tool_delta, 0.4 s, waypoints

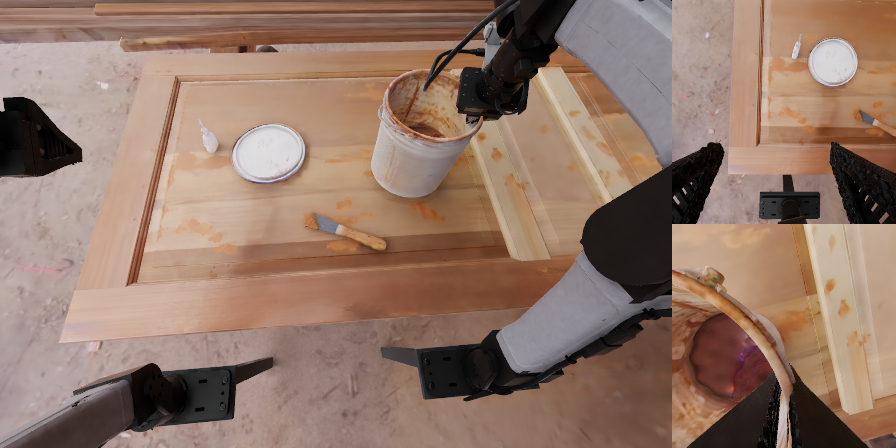R 272 377 393, 13 95 30, 98 -7 -19, 7. L -327 244 183, -3 88 47, 100 -1 9, 94. Camera 558, 3 92 40, 100 -3 0

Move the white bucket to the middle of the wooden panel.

R517493488506509501493
